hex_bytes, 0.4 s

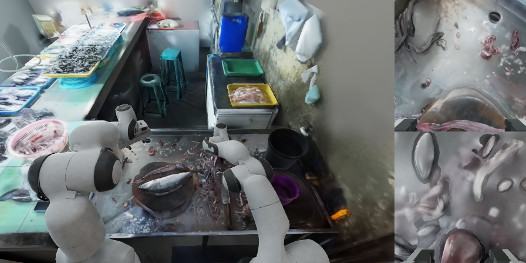R 168 1104 806, 2 100 -3, 95 -3 -31, 46. L -355 842 673, 0 100 -1, 80 1 60, 75. Camera 1129, 1 73 68, 100 -1 0

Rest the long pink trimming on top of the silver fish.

7FD8018577EB8037FA688800800800800800800063
